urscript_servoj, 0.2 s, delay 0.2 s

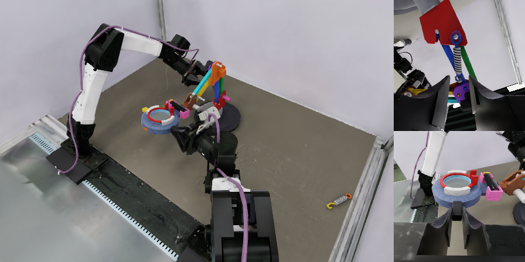R joints 37 60 12 59 -43 15, 158 -31 211, 16 98 12, 98 -14 -16, 16. L joints -7 125 94 -26 63 -98, 457 76 171, 12 -92 -38, 90 -6 44, 34. Camera -230 -399 776, 54 42 -73, 60 -80 -1
servoj([0.6473, 1.0551, 0.2031, 1.0263, -0.7513, 0.2600]) # right
rq_move(208) # right
servoj([-0.1254, 2.1782, 1.6472, -0.4529, 1.1023, -1.7042]) # left
rq_move(156) # left

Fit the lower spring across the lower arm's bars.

rq_move(255) # right
servoj([-0.0248, 2.0541, 1.4705, -0.3597, 1.1834, -1.4686]) # left
rq_move(174) # left
